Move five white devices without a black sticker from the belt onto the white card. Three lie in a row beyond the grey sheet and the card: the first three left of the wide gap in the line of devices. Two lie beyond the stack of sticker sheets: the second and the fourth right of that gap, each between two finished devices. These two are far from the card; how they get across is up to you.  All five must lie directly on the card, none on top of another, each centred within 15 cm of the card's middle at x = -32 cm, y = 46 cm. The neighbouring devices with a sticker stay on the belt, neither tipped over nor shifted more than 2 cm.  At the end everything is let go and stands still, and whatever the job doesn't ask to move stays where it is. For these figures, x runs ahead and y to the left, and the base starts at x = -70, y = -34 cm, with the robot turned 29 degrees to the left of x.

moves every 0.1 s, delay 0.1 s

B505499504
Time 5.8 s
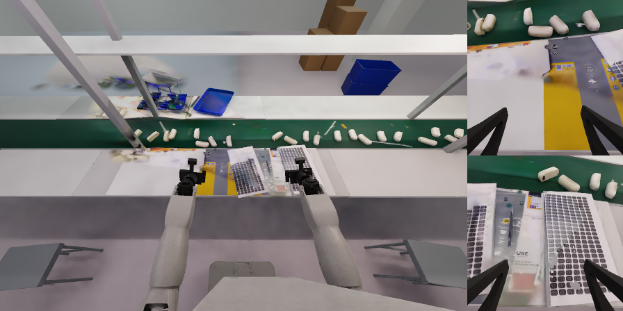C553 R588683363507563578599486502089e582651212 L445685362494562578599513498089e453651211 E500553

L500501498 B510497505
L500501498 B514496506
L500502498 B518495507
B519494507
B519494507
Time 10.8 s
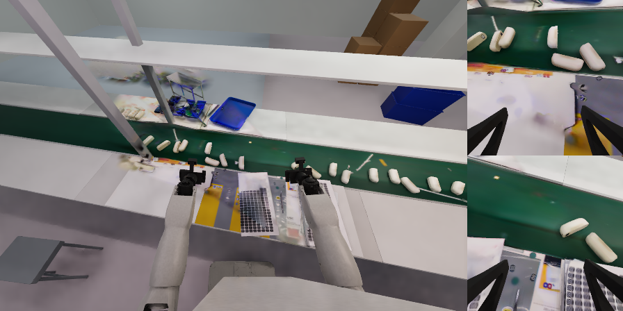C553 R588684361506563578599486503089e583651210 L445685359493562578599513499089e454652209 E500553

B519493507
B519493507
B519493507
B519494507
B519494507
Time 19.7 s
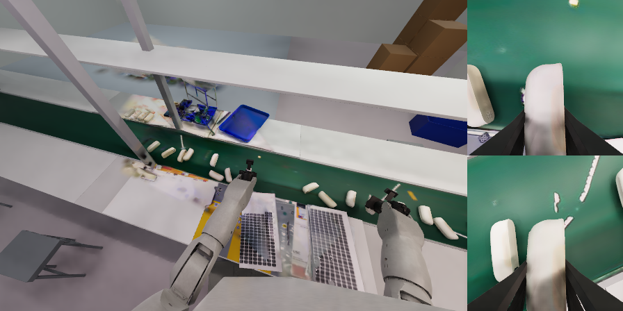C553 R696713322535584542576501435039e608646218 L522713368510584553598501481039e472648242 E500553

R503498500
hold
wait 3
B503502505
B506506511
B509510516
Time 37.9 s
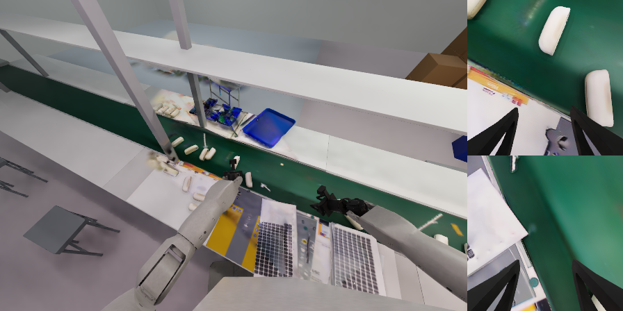C554 R610709316464582544577499564062e654608203 L496712360498584554600501503063e445652237 E500553

R578508468497507498500 L541499502
R577504474499507498500 L538498502501499499500
R574502476499507499505 L531499502501499500505e532500501
R572504473498507499505 L528499502500499500505e531499500
R562504476498506499500 L527500500
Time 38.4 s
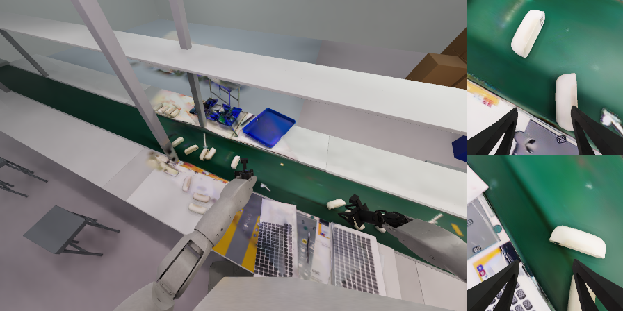C554 R646711305470583547584500554065e662594198 L511712362496583555600501505065e458652240 E500553

R553503480499505499500e503492493 L524500499
R539502486499503499500e500498494 L516501499
R527503489499503500500 L512499501
R511505489 L508498501
R503503494 L505498501
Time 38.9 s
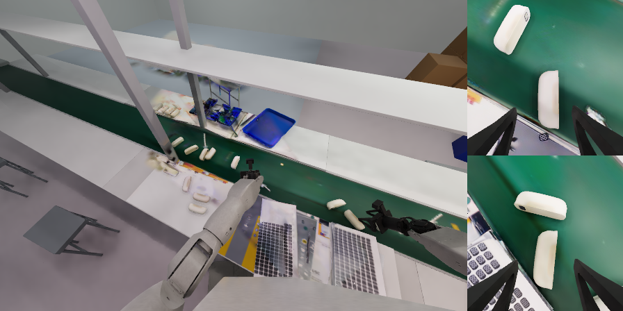C554 R667711298474584548587499548066e663590196 L519713361497584554600500505067e465651240 E500553

R499501497 L503499501
R499500499
L502499500
L502499500
L502499500
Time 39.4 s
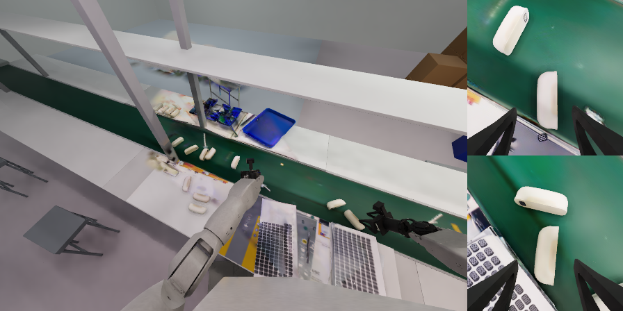C554 R668712297474584547588500548066e663590196 L519712361497584554600500506067e465651241 E500553

hold
hold
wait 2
R499513503500504500500 L500515504500502500500
R498526506500509500500 L501529508500505500500
R495526506500509500500 L499527507500504500500
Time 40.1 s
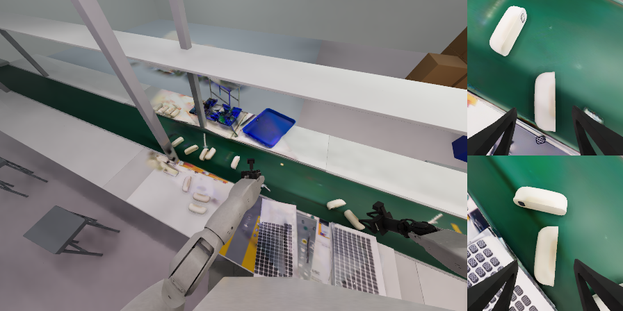C554 R668714298476584548589500545066e662592196 L521715362498584555600500504067e466651242 E500553

R492529504501505501500 L496526506
R495532506 L496530506500501501500
R501521508 L497524504
R497514510 L500517502
R496513506 L503512503
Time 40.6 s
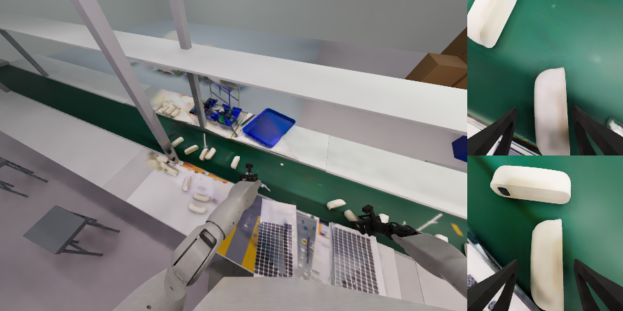C554 R666728298479584550592500539066e655607196 L519729364498584554600502501067e467648247 E500553

R502513504 L504510503
R499508505 L501508502
R498504503500500501460 L501504501500500499460
R499501502500500500460 L501501501500500499460
R501500501500500500460 L502499500500500499460
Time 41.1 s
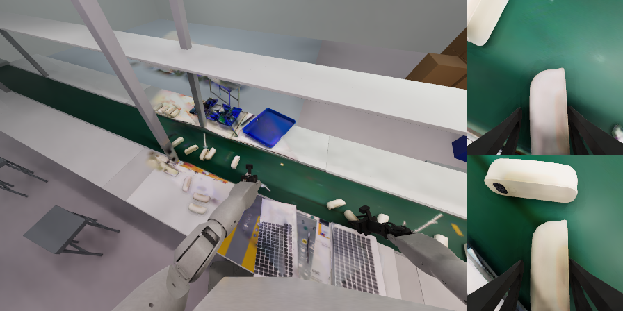C554 R666732299479584550592501539046e652611197 L519733365499584554600501501046e468647249 E500553

R500500501500500500461 L502499500500500500462
R500500501500500500461 L501500500500501500462
R500499501500500500461 L501500500500501499462
R500490500 L500491500
R501482500 L498483499
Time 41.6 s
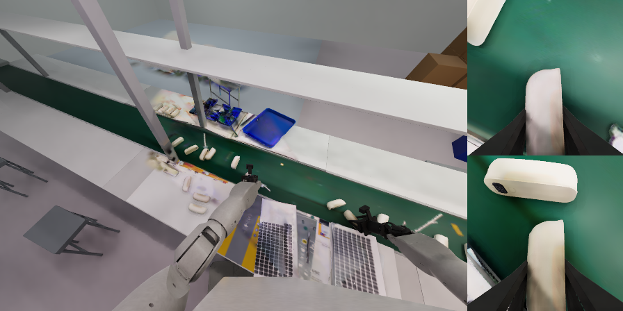C554 R665732299478584550592501539039e653610197 L520733365500584554600500500039e468648248 E500553

R502470500 L499471498
R506465497 L496467498
R506468493 L496469496
R504473491 L497474494
R502486491 L497487494
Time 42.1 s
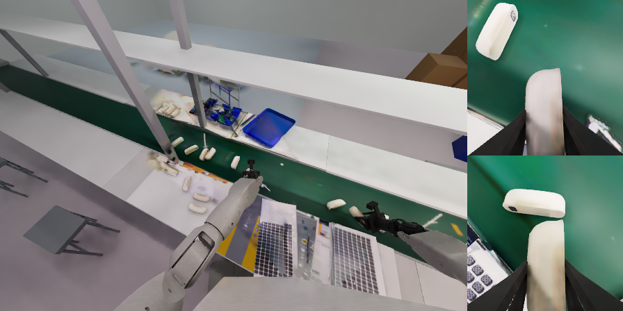C554 R666717300478583551592500538039e659599195 L521718365500583555600500500039e465649245 E500553

R500497493e502495495 L497498496
R499501496e498503495 L497502499
R498502498 L496502500
R498503496 L497501500
R499501498 L497501500
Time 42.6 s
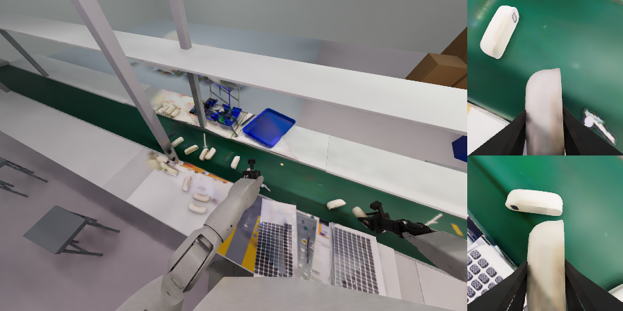C554 R667715298479584550592500538039e661595193 L521716363500584555600500499039e464650243 E500553

L497501500
hold
hold
hold
hold
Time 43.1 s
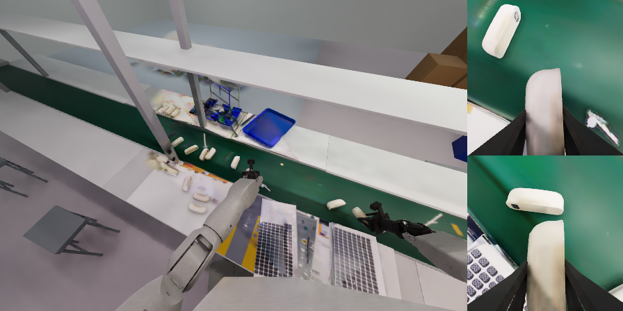C554 R667715298479584550592500538039e660596193 L520716363500584555600500500039e462650242 E500553

hold
R482499506500498500490 L484499494
R464498511500496500490 L467498489
R442496518501493500490 L443500482500501501490
R431495521501492500490 L429504476
R426492526501492501490 L422505473499502502490
R426492528501492501490 L424503473
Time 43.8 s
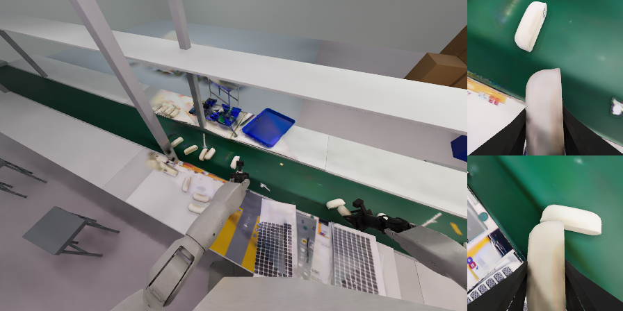C554 R645715302475585546588500547039e659599194 L501714357501584555600500498039e447652234 E500553

R428492529502492501490 L428501474500502501490
R428491529502492501490e481532510 L428499475
R427491528502493501490e479534511 L427500475500502501490
R425493526502493502490 L427500474
R423493525502492502490 L427500474499503501490
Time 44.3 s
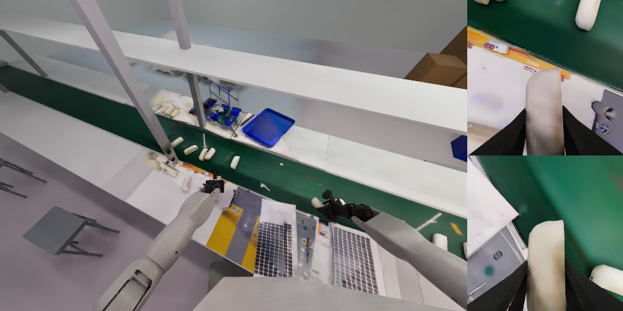C554 R611714313469585542581500559039e651612199 L467714346503584555600500495039e420649220 E500553

R426492527502492501490 L427500474e439471476
R426490528502492501490 L426501474500502501490e440467476
R426489529502492501490 L423499473500502501490e442463475
R425490527502492501490 L418498473500502502490e444460475
R424491526502492502490 L416501471500502502490e448458475
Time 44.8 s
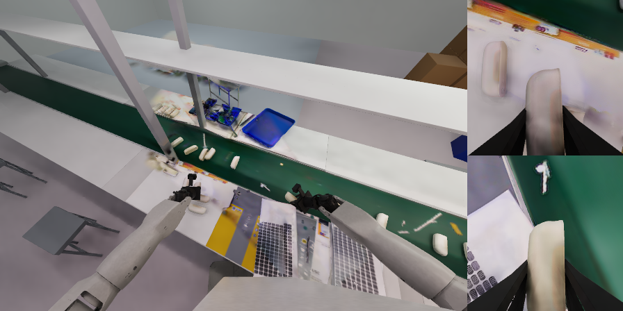C554 R576713322463585538572500570039e639626210 L436713336505584555600499492039e395637209 E500553

R424492525501492502490 L424510473e459464479
R424492524501492501490 L432519475499502502490e470471484
R425492525502492501490 L458532483
R424492524502492501490 L481539490
R424492523502492501490 L500534497
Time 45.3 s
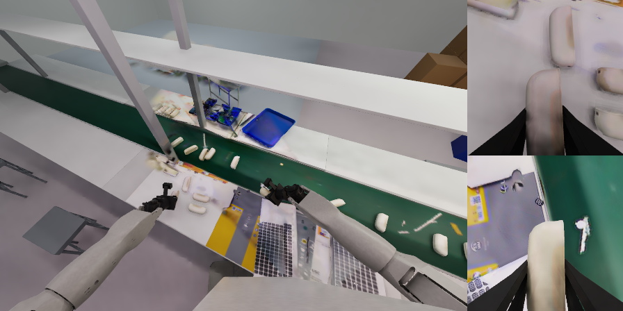C554 R541712330458585532561501579039e622638225 L406721325504584554599502490039e381625202 E500553

R423493521501492501490 L507523503
R423493521501491502490 L504512505
R422493520501491501490 L500506505
R423494520501492501490 L500503503501500500517
R422494519501492501490 L501501502501500500517
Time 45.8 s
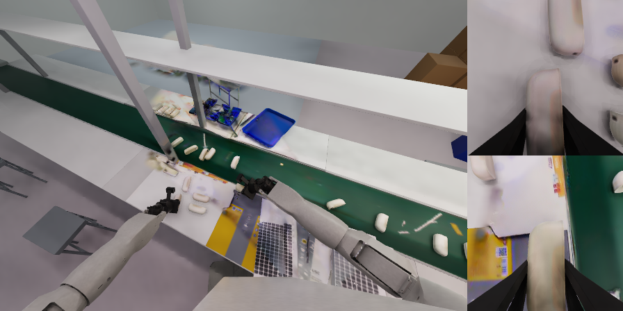C554 R506712337453585525549501587039e600644243 L407730325505584553599501490039e385629204 E500553

R421494517501491501490 L502500501501500499516
R421493517502491501490 L502501500
R421493518502492501490 L502502499
R421495517501492501490 L502502500
R424503515501492501490e428486527 L502501499
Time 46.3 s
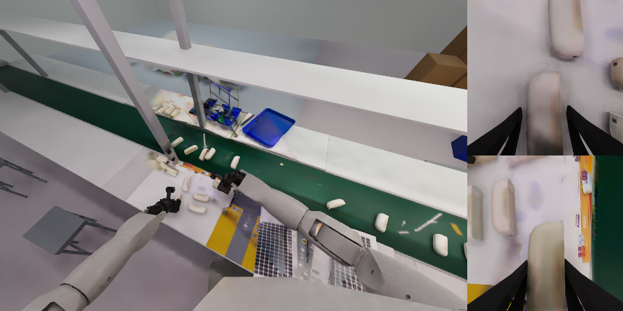C554 R471713343450585519537501593039e574643258 L407729325505584554599501490054e384629204 E500553

R428512515501492501490e423481524 L501501500
R447526510501494501490e433483516 L500484500
R463537505500495500490e441484510 L500467500
R480534502e457488506 L490453501500499501500
R492525501 L476451499500498502500
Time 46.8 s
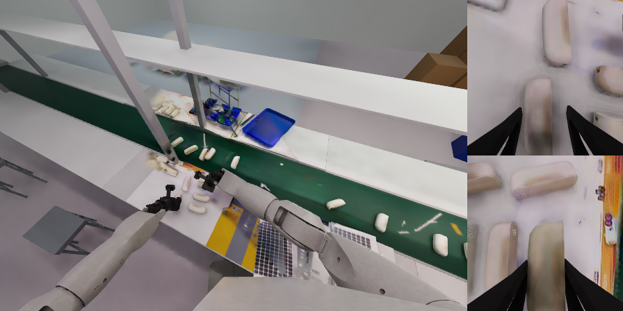C554 R449723347447584514528501596039e548637266 L409721326507583555599499490054e382627202 E500553

R498512503 L461459498499495502500e480477487
R501506505 L452469497499494502500e483480488
R500501504501500500516 L453480496498493501500
R500498504501500500516 L461487494498494500500
R498497503501500500515 L468490496499496501500
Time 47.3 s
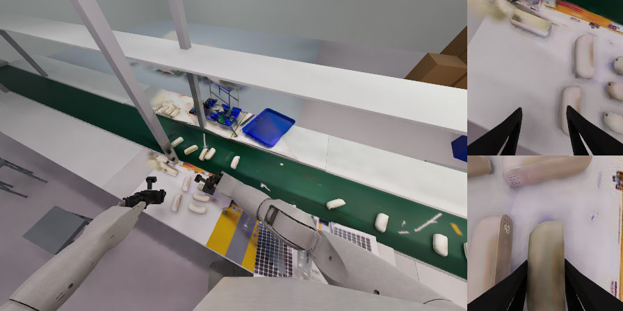C554 R449730347448584514527501596045e541635266 L391703328501583556600499499054e374617198 E500553

R498497503 L474492498499497501500
R499498503 L486496498
R499498502 L495499498
R500499502 L499501498
L499501498
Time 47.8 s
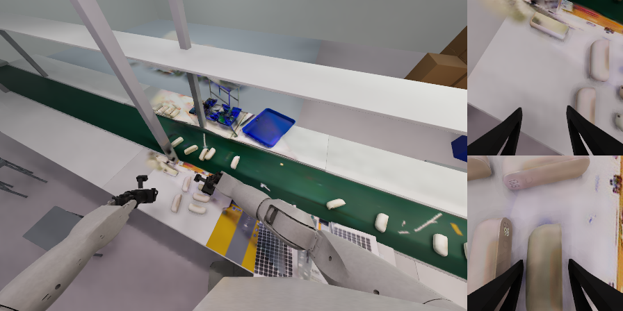C554 R448730347448584514527501596053e541635266 L383700328498583556600500503054e372614198 E500553

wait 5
R499482500
R500464500
R504447498
R516447498
R528455497
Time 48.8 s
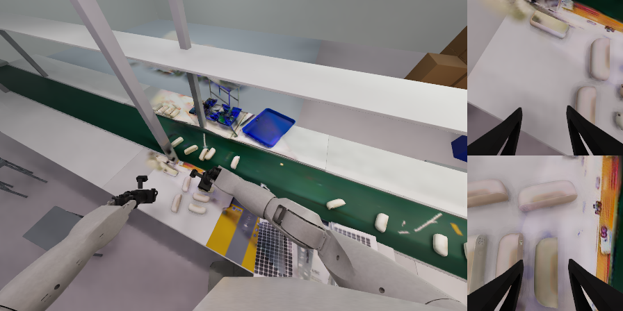C554 R446712347447584515527500596053e550636267 L383700327498583555600500503054e371614197 E500553

R533464494
R530476492
R523485492
R513495495
R504499496
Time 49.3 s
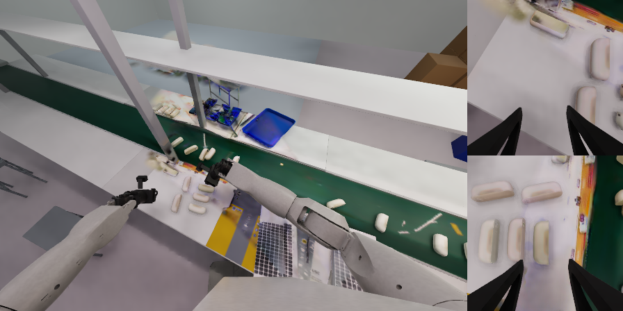C554 R459697347448584516528499596053e567638267 L383700327498583555600500503054e371614197 E500553

R499501496
R499502496
R500502497
hold
hold
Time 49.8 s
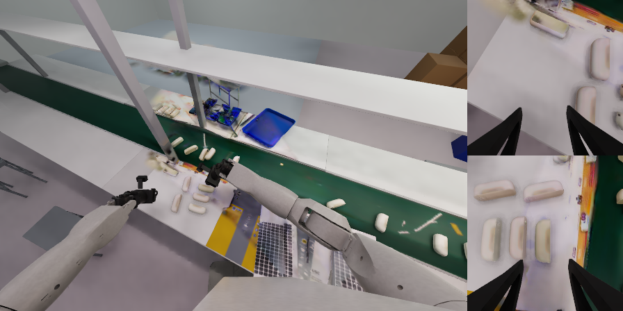C554 R459697346448584515528500596053e568638266 L383700327498583555600500503054e371614197 E500553

hold
hold
hold
hold
hold
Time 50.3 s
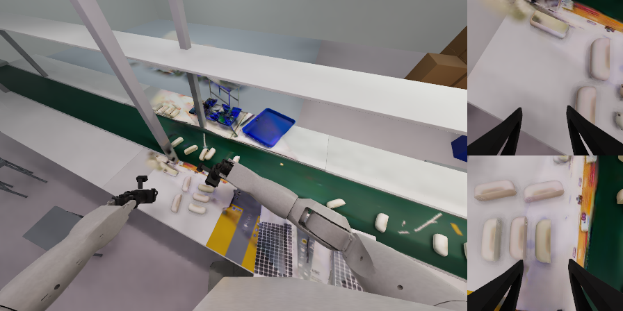C554 R459697345448584515528500596053e568638266 L383700327498583555600500503054e371614197 E500553

hold
hold
hold
hold
hold
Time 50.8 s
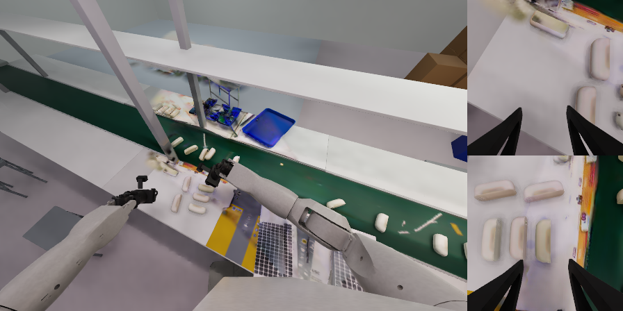C554 R459697345448584515528500596053e568638266 L383700327498583555600500503054e371614197 E500553

hold
hold
hold
hold
hold
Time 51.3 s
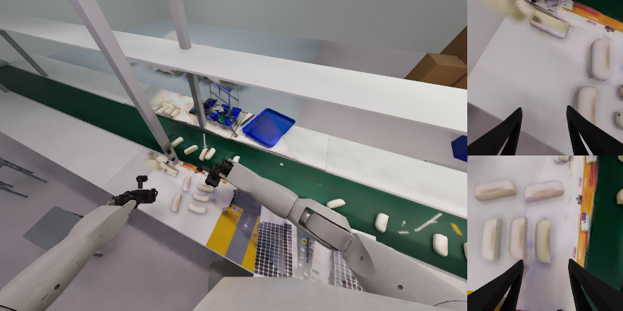C554 R459697345448584515528500596053e568638266 L383700327498583555600500503054e371614197 E500553

done
